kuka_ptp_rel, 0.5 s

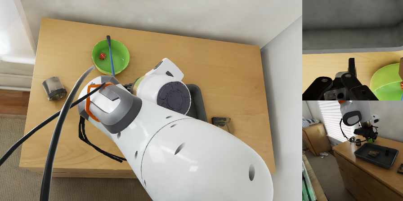R joints -36 28 25 -133 18 183 -45, 589 -115 77, 40 7 -91, -17 99 0, 53. Camera 287 4 850, 32 -20 -93, 4 -97 23

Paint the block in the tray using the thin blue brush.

PTP_REL {A1 -9.14, A2 7.47, A3 13.33, A4 -0.55, A5 -3.52, A6 14.17, A7 -0.88}
GRIP(53.1)
